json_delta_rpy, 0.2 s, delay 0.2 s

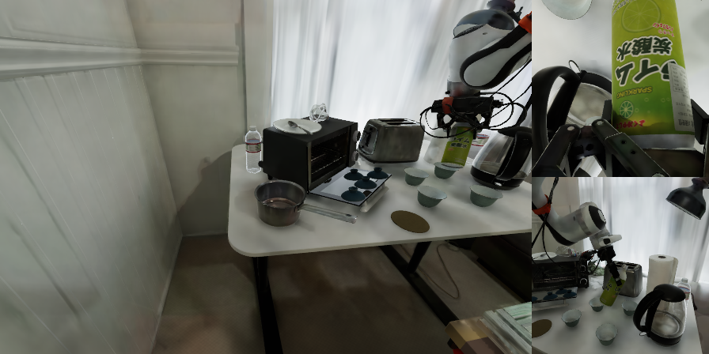R 542 -133 192, -1 -41 -91, 86 45 -22, 65. Camera -75 690 433, 86 -16 -48, -17 -98 1

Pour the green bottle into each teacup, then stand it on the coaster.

{"arm": {"position": {"x": -4.6, "y": 3.4, "z": -22.5}, "rotation": {"roll": 3.2, "pitch": 4.7, "yaw": -0.7}, "grip": 0.30}}
